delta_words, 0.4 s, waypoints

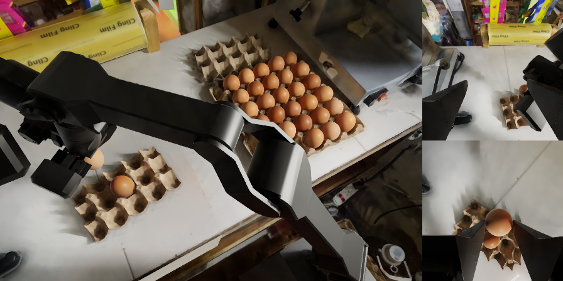R -230 476 232, -29 95 11, 37 0 93, 38. L -321 321 148, -33 65 69, 90 -1 44, 86. Camera 611, 1 87 49, 100 -1 0

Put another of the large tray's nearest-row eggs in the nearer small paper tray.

R left 17 down 6 near 19 ccw 5 close 5 L right 0
